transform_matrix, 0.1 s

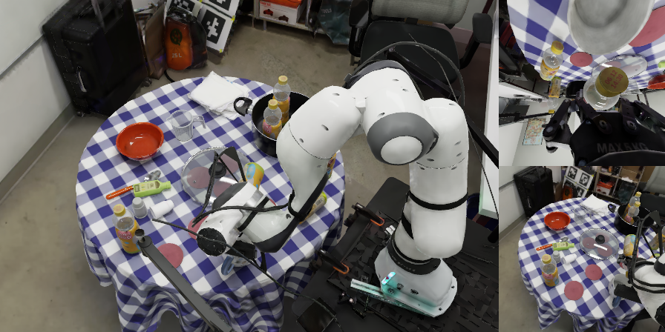R 448 146 153, 31 -69 -65, 91 41 0, 60. Camera -29 715 1276, 38 -48 -79, -78 -63 0
matrix: -0.264 0.913 0.312 0.448 0.592 0.409 -0.695 0.146 -0.762 0.002 -0.648 0.153; gripper: 0.060

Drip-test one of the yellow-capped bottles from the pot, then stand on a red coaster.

matrix: -0.255 0.957 0.137 0.455 0.841 0.289 -0.458 0.126 -0.478 -0.002 -0.878 0.173; gripper: 0.020
